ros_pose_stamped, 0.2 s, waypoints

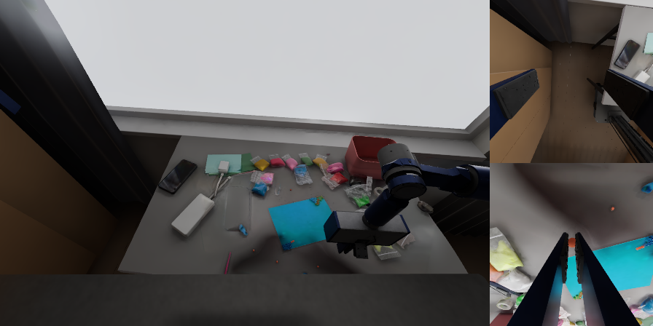R 314 -286 52, 0 -1 -100, 7 100 -1, 8. L 531 593 376, 18 0 -98, -1 -100 0, 86. Base. Head 0 49. Camera 117 -2 646, 66 0 -75, 0 -100 0
right_pose: {position: {x: 0.3138, y: -0.2859, z: 0.0524}, orientation: {x: -0.033, y: -0.999, z: 0.003, w: 0.001}}
right_gripper: {position: 0.0076}
left_pose: {position: {x: 0.5306, y: 0.5928, z: 0.3757}, orientation: {x: -0.996, y: 0.004, z: -0.092, w: 0.002}}
left_gripper: {position: 0.0860}
base: {forward: 0.0000, left: 0.0000, turn_left: 0.000}
head: {pan: 0.000, tilt: 0.848}

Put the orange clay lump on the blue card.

right_pose: {position: {x: 0.3212, y: -0.2790, z: 0.0525}, orientation: {x: -0.032, y: -0.999, z: 0.001, w: 0.001}}
right_gripper: {position: 0.0000}
left_pose: {position: {x: 0.5305, y: 0.5931, z: 0.3757}, orientation: {x: -0.996, y: 0.004, z: -0.092, w: 0.002}}
base: {forward: -0.0001, left: -0.0001, turn_left: 0.000}
head: {pan: 0.000, tilt: 0.846}
